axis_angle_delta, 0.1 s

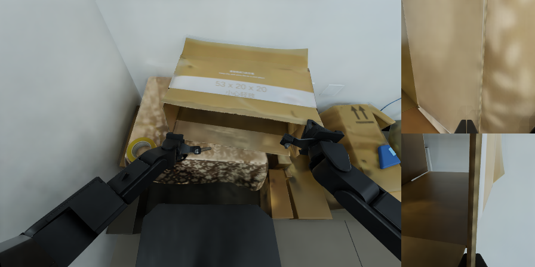R 496 -310 225, 97 -14 -22, 22 -6 97, 4. L 540 127 25, 73 -11 -67, -67 10 -74, 0. Base. Camera 214 26 653, 49 1 -87, 1 -100 -1

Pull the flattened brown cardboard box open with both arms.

right position: 0.2 -0.6 0.4; rotation: -0.62 -0.42 -0.66 1.4; gripper: 0.0
left position: -0.5 0.3 1.4; rotation: 0.09 -0.99 0.08 3.7; gripper: 2.0
base: 0.0 0.0 0.0
